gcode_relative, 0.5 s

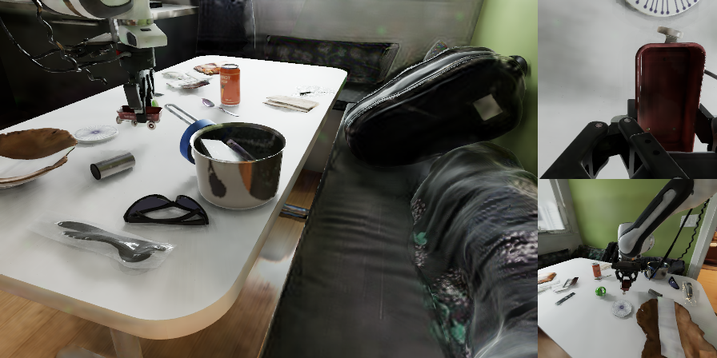R 672 236 62, 0 3 -100, 75 66 2, 51. Camera 272 -507 356, 66 56 -50, 66 -75 4

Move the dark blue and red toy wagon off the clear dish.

G91 G1 X25.5 Y-18.9 Z-9.1 A0.2 B-0.1 C10.1 S10.0
